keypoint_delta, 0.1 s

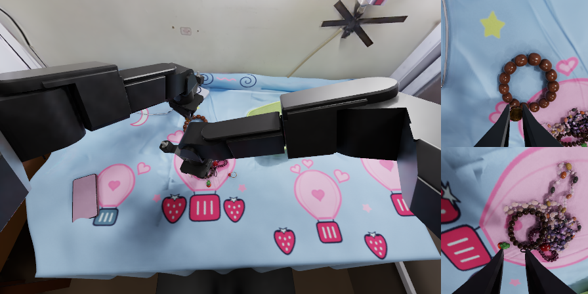R -55 542 228, 0 100 1, 31 -1 95, 25. L -109 539 426, 0 100 0, 89 0 -45, 14. Base. Camera 599, 0 87 49, 100 0 0

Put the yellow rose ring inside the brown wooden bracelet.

R498501502498500495501499504 L500500500487500506513500494 B500500500
